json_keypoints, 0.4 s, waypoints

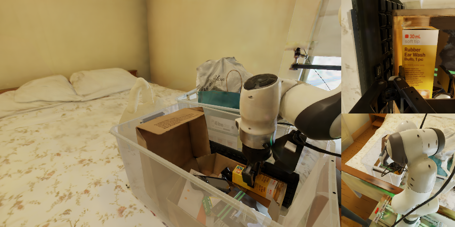R 311 290 26, -5 -21 -98, -10 97 -21, 52. Camera 176 765 449, 69 -59 -41, -66 -75 -2
{"arm": {"points": [316.1, 315.7, 143.5, 314.1, 254.9, 34.0, 307.2, 325.1, 18.9]}}

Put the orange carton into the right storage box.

{"arm": {"points": [316.3, 317.1, 138.2, 314.1, 255.9, 28.8, 307.0, 326.2, 13.5]}}
